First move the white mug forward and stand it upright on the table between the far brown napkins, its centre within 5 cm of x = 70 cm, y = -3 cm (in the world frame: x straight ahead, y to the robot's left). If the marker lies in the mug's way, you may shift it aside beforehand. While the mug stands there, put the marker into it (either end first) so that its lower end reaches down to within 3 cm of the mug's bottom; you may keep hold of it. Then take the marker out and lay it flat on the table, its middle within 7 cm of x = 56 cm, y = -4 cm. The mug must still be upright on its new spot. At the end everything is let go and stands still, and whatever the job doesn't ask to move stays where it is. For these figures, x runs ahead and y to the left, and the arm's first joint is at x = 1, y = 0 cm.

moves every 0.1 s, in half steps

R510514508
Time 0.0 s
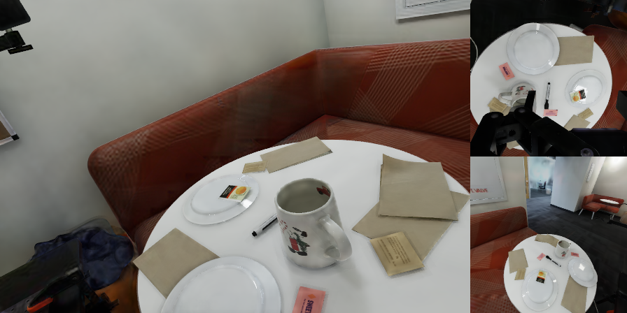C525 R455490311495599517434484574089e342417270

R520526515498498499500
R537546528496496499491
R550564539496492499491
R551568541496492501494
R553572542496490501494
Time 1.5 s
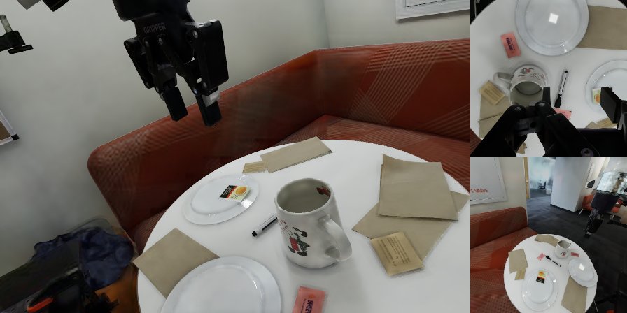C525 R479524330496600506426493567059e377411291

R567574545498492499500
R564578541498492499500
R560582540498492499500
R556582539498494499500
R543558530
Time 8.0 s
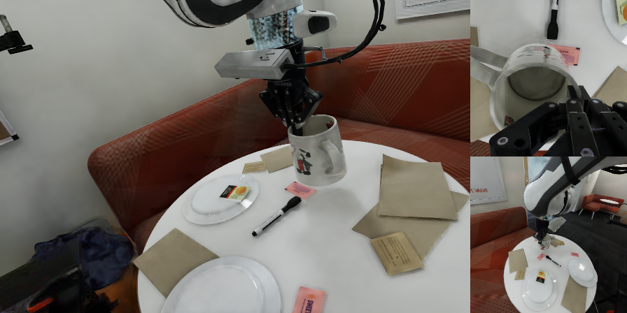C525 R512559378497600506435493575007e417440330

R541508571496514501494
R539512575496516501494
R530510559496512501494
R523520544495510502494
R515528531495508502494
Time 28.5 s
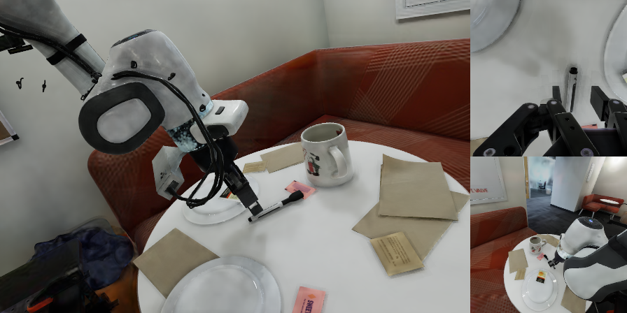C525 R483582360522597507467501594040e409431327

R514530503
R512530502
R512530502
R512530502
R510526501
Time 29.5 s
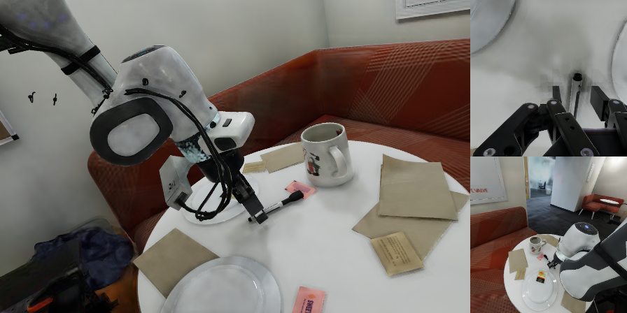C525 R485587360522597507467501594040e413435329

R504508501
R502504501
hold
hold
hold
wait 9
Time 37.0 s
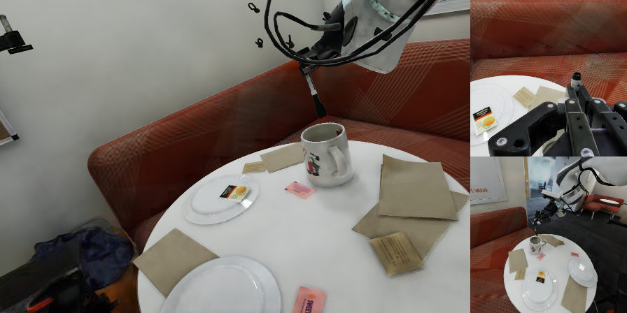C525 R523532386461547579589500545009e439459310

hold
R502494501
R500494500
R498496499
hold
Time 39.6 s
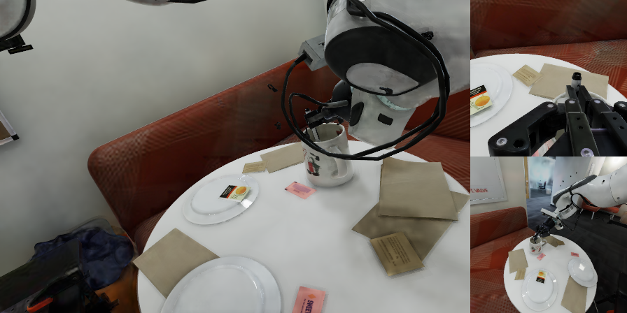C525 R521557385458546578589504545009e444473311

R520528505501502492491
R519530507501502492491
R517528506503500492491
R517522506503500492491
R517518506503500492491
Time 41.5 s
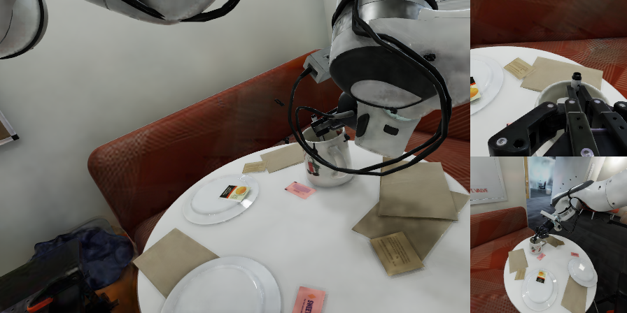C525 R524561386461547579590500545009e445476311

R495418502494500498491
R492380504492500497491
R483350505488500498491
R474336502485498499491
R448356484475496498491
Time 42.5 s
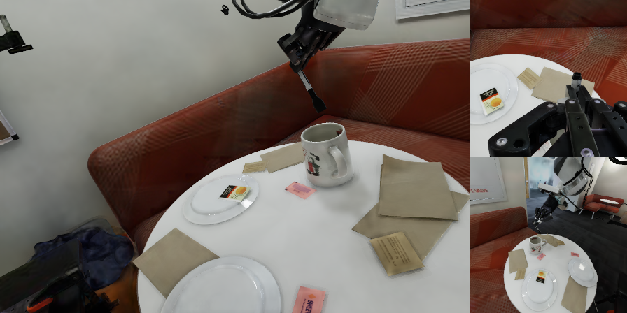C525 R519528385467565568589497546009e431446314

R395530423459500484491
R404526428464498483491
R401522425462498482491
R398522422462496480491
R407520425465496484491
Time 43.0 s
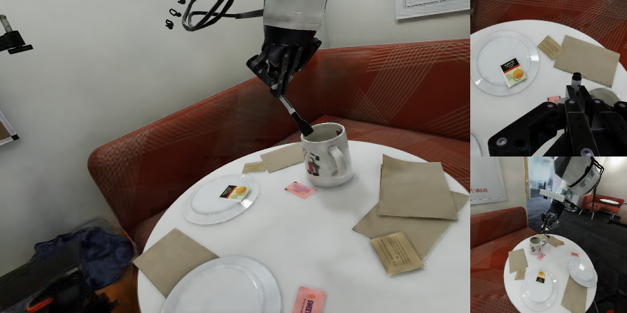C525 R508535376475582552588497547009e418432315

R408530430462498482491
R412540431459500479491
R426532445465500484491
R432544457465500484491
R444556461462500480491
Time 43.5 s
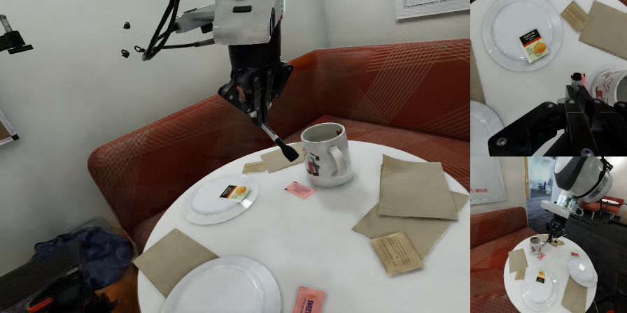C525 R497543368484593533587498550009e407424315

R455552465466500482491
R459562473466500482491
R464568475464500481491
R473564474467500484491
R477574475466500482491
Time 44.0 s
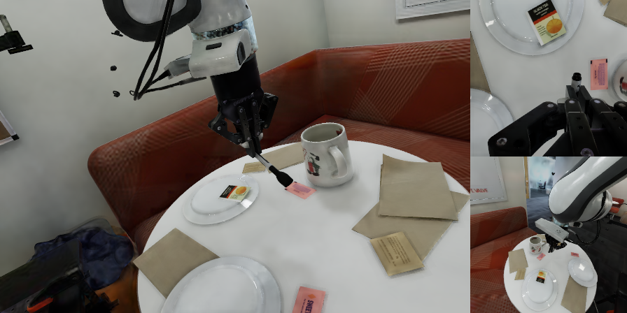C525 R490558365495599511586498551009e404425321

R483582475462498480491
R487578476464498481491
R488582479464498481491
R491578478467500480491
R496572475469500481491
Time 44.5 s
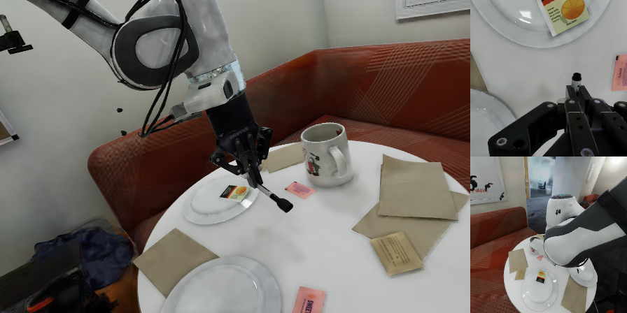C525 R487574363506599491586500552009e404431331

R499548478476500485491
R502538482482498490491
R506528483488498492491
R510524484492498493491
R512520485491500495491
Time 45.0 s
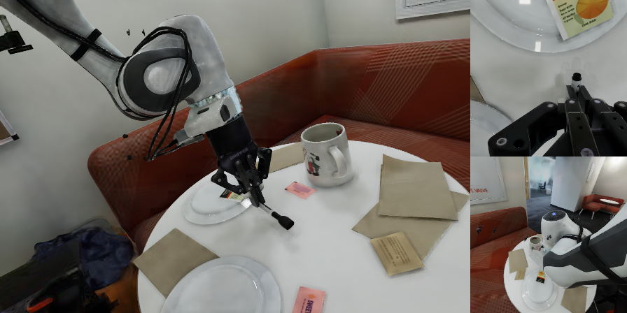C525 R486582362510598484585500552009e404436339

R510514489493500495491
R511510493493500495491
R510508495495498496491
R510510497495498496491
R508512496
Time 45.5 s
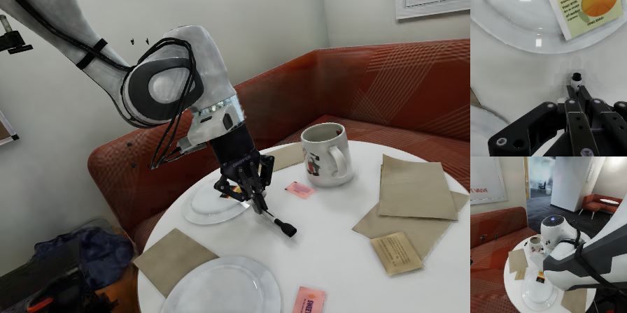C525 R486586361511598482585500552009e405439341

R508512496
R507508498
R506502500
R506498502
R504494501
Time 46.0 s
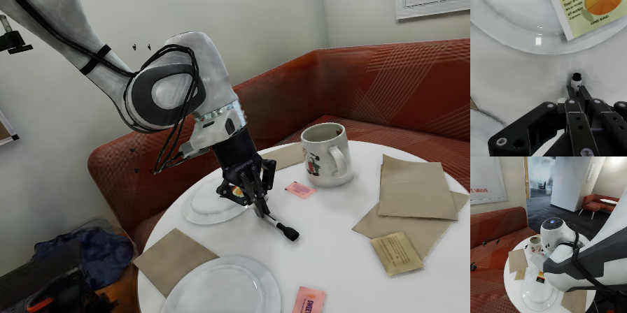C525 R487588360511598481585500552009e406440342

R504494501
R502494501
R503496499
R501496496
R501496496
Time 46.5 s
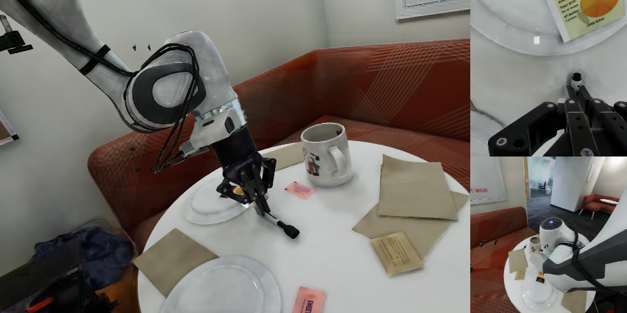C525 R487588361512597481585500552009e406440342

R501498496
R499498496
hold
hold
hold
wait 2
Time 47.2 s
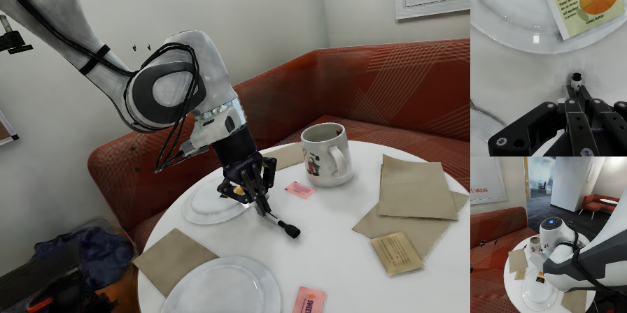C525 R487587361513597480585499553009e405440342

R496500499500500500521
R496500499500500500521
R496500499500500500521
R497500497500500500511
hold
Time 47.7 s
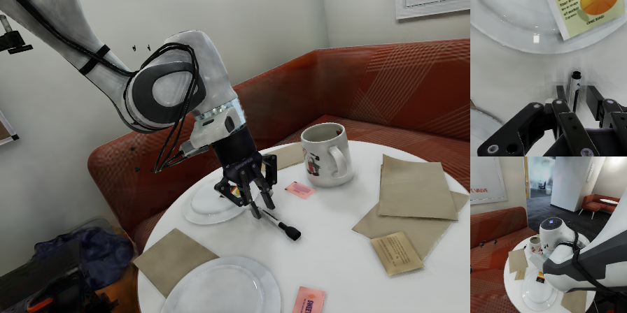C525 R487587361513597480585500553031e405440342

hold
hold
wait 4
R501492503
R499486502
R499466502
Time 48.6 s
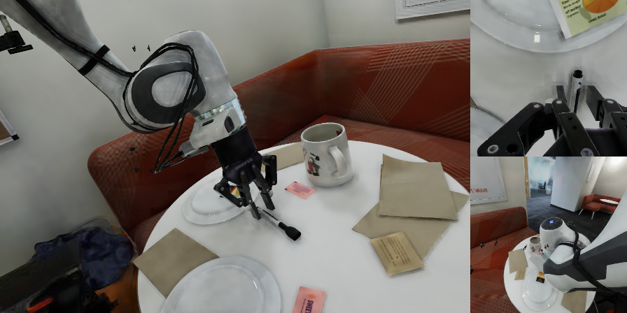C525 R487587360513597480585499553031e405439342

R499448502
R496412501501502503521
R490382499501502504521
R487362500501502504540
R484352499502500505534
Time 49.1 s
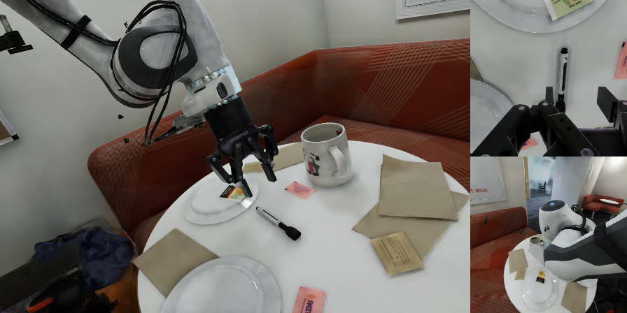C525 R489571361514597480585499553059e400432337

R480376497502500505535
R480402497502500505525
R480442495501502504516
R484472497501502503506
R488490498
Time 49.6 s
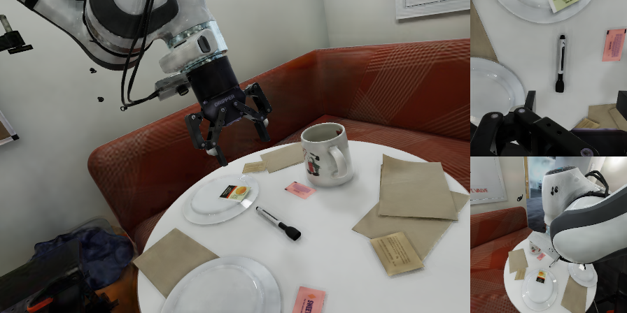C525 R488556361513597481585499552089e395424328

R492498499
R496498501
R499496502
R499494502
R499494502
R499494502
R499496502
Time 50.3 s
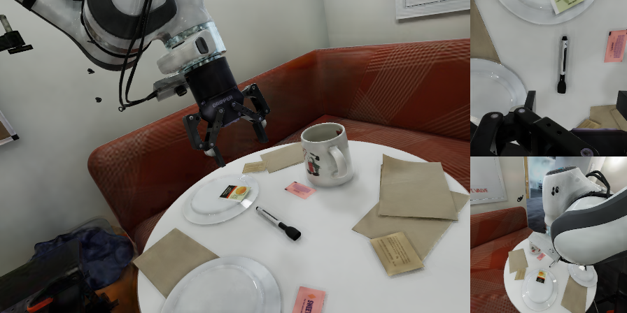C525 R487556361513597481585499552089e394423327

hold
hold
hold
hold
hold
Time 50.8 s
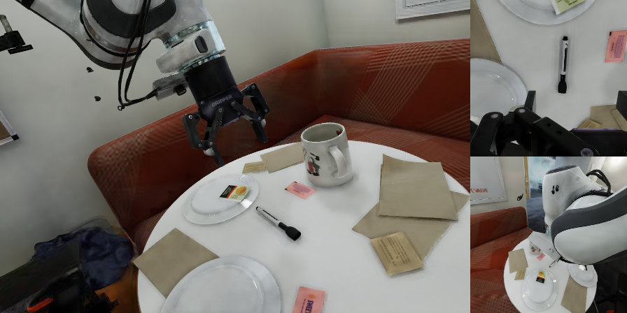C525 R487556361512597481585499552089e394423327

hold
hold
hold
hold
hold
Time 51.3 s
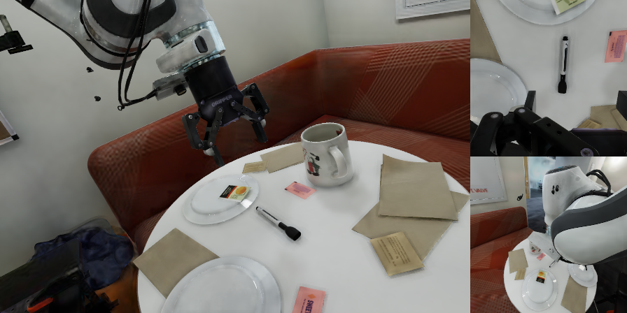C525 R487556361512597481585499552089e394423327

hold
hold
hold
hold
hold
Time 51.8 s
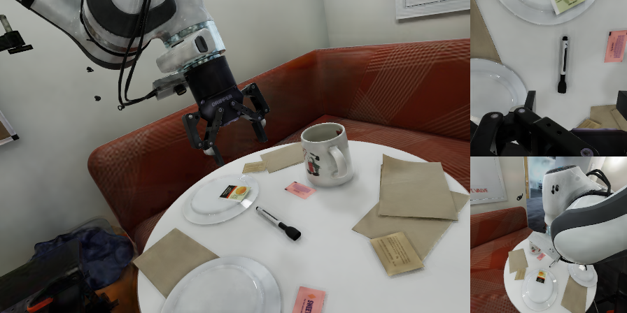C525 R487556361512597481585499552089e394423327

done
